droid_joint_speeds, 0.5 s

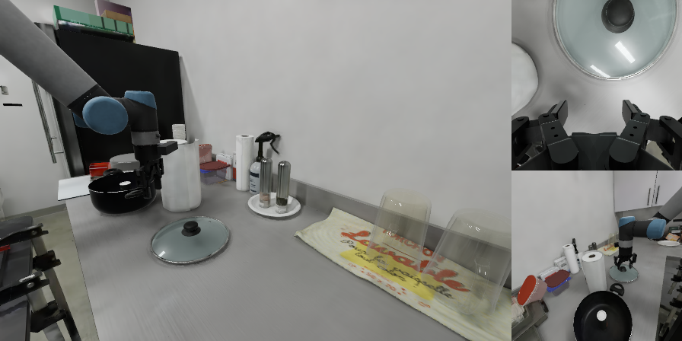R joints -185 -72 123 -141 -90 40, 487 89 155, 0 0 -100, -71 -70 0, 65. Camera 281 -599 438, 67 68 -31, 72 -70 3

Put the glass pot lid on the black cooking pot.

[-0.33, 0.28, -0.22, -0.06, 0.00, -0.33, 0.24]
